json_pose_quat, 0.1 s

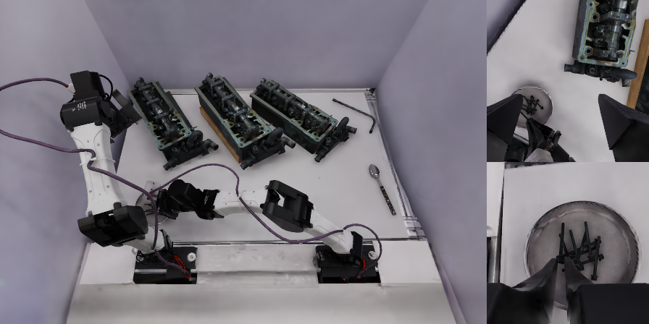R 149 343 67, 7 92 -39, 100 -9 -3, 10. L 318 404 311, 55 26 -80, 63 -75 19, 86. Camera -169 40 963, 49 0 -87, -1 -100 -1
{"right": {"position": [0.149, 0.343, 0.067], "rotation": [0.382, -0.621, -0.556, -0.399], "gripper": 0.010}, "left": {"position": [0.318, 0.404, 0.311], "rotation": [0.018, -0.880, -0.351, -0.319], "gripper": 0.086}}

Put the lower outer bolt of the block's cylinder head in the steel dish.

{"right": {"gripper": 0.023}, "left": {"rotation": [0.019, -0.881, -0.350, -0.319]}}
